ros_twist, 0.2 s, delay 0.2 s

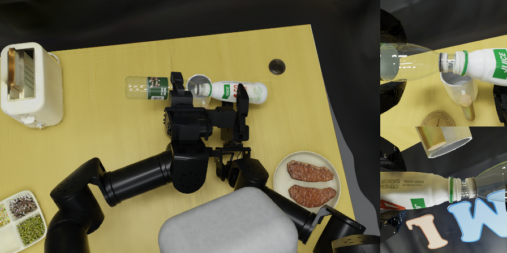R 505 -146 138, 97 -13 22, -26 -34 91, 62. L 511 40 182, 68 10 -73, -73 21 -65, 59. Camera 148 34 1139, 24 -3 -97, -13 -99 0

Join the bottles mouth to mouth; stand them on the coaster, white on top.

right_twist: {linear: {x: 0.001, y: -0.002, z: -0.005}, angular: {x: 0.01, y: 0.01, z: 0.00}}
right_gripper: {position: 0.057}
left_twist: {linear: {x: 0.000, y: 0.000, z: 0.000}, angular: {x: 0.00, y: 0.00, z: 0.00}}
left_gripper: {position: 0.054}
